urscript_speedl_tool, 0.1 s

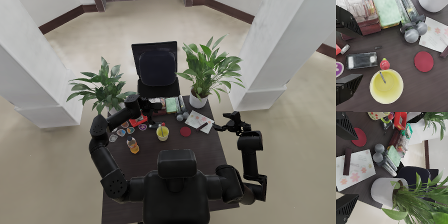R 339 1106 599, -54 58 61, 75 0 66, 108. L -101 1177 649, 27 96 10, -18 15 -97, 81. Camera 1323, 0 86 51, 100 0 0

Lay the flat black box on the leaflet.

speedl(in_tool([0.000, 0.000, 0.000, 0.00, 0.00, 0.00]), a=5) # right
rq_move(0) # right
speedl(in_tool([-0.025, 0.004, 0.141, 0.09, 0.41, -0.44]), a=5) # left
rq_move(62) # left
